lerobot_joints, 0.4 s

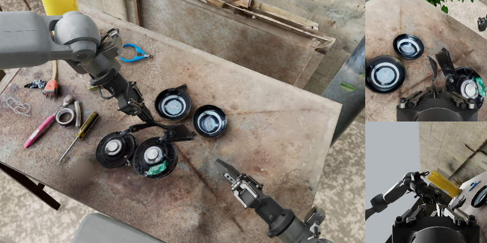R joints 0 18 -90 85 121 12 -75, 398 -181 162, 36 92 16, 60 -10 -80, 23. L joints -23 -50 77 -84 -74 38 38, 464 16 100, -10 -64 -76, -86 -33 39, 5. Camera 102 -208 960, 41 16 -90, 36 -93 0
{"right_j1.pos": -0.2, "right_j2.pos": 18.4, "right_j3.pos": -89.6, "right_j4.pos": 85.5, "right_j5.pos": 121.3, "right_j6.pos": 12.5, "right_j7.pos": -75.4, "right_grip.pos": 26, "left_j1.pos": -23.5, "left_j2.pos": -50.2, "left_j3.pos": 76.9, "left_j4.pos": -84.0, "left_j5.pos": -74.4, "left_j6.pos": 38.1, "left_j7.pos": 37.8, "left_grip.pos": 6}

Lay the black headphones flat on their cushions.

{"right_j1.pos": -0.4, "right_j2.pos": 18.3, "right_j3.pos": -89.1, "right_j4.pos": 85.5, "right_j5.pos": 121.2, "right_j6.pos": 12.4, "right_j7.pos": -75.3, "right_grip.pos": 27, "left_j1.pos": -27.3, "left_j2.pos": -52.7, "left_j3.pos": 81.0, "left_j4.pos": -86.0, "left_j5.pos": -74.4, "left_j6.pos": 40.8, "left_j7.pos": 33.7, "left_grip.pos": 0}
